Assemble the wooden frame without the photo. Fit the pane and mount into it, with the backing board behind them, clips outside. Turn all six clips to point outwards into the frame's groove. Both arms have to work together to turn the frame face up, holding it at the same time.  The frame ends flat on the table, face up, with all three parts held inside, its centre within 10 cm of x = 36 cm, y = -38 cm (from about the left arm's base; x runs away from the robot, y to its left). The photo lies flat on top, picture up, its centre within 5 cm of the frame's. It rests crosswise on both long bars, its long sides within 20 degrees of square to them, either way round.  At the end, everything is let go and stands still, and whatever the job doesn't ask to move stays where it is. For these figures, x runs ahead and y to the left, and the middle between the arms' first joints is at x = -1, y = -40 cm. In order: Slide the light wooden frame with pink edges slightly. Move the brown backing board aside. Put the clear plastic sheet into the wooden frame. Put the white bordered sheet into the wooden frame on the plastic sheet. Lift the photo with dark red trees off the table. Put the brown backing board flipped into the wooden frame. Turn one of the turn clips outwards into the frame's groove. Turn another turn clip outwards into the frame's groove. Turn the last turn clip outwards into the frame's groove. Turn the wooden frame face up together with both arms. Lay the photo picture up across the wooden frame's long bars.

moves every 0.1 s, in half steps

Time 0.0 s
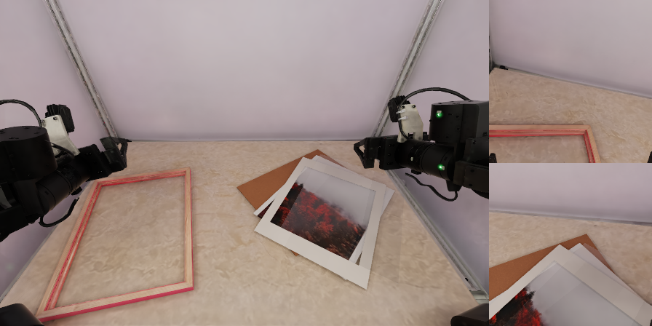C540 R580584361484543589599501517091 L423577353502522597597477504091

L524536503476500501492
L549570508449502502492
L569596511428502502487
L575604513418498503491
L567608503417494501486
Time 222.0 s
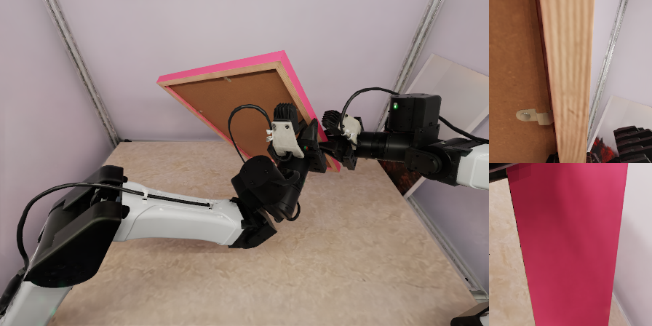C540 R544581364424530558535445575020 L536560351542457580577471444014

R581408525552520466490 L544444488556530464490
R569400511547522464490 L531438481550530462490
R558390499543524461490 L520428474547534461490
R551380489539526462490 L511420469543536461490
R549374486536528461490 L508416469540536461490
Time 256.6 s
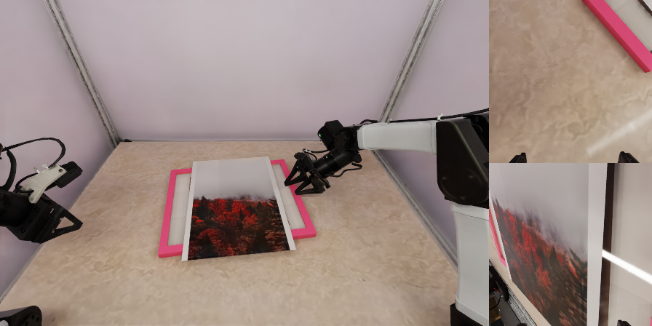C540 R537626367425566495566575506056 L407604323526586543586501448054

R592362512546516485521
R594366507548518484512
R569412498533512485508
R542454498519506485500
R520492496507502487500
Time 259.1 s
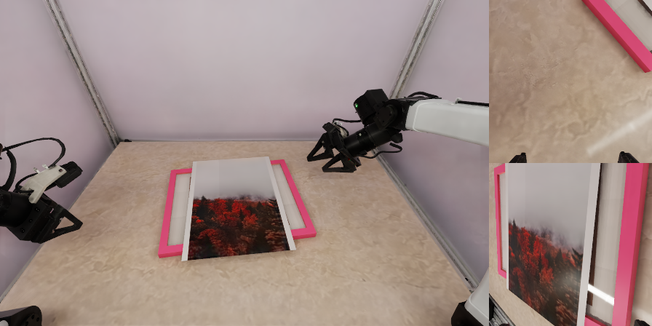C540 R551607369431570517572567517072 L407604323526586543586501448054

hold
hold
hold
hold
hold
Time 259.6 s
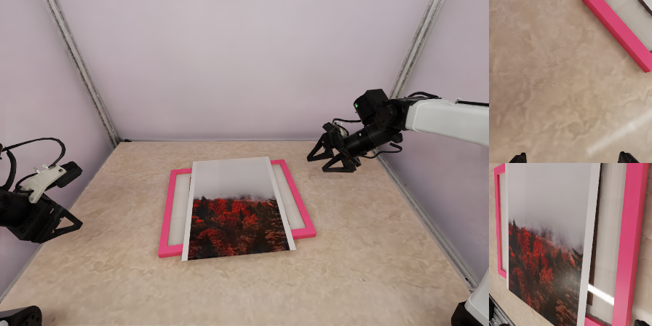C540 R551607369431570517572567517072 L407604323526586543586501448054

done
